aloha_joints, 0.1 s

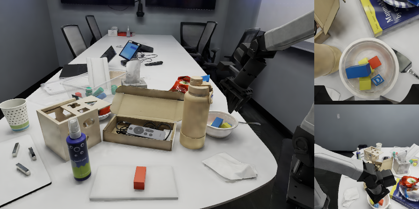R joints -40 90 61 -45 -18 -23, 247 -161 121, 41 6 -91, -21 -97 -16, 46. Camera 111 554 458, 51 -74 -44, -82 -58 3
[-0.701, 1.569, 1.070, -0.784, -0.315, -0.409, 0.63]

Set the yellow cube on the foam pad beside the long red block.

[-0.677, 1.594, 1.015, -0.697, -0.298, -0.415, 0.73]
